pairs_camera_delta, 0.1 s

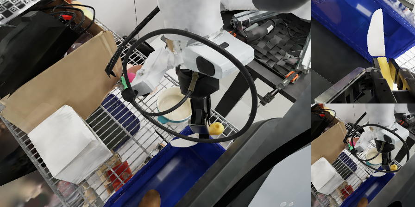R 105 59 416, 22 79 57, 24 -61 75, 21. Camera 611, 0 -45 -89

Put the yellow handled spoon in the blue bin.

position x=-12 y=+46 z=-3 rotation rx=+0.2 ry=+4.3 rz=+2.7 grip=-21
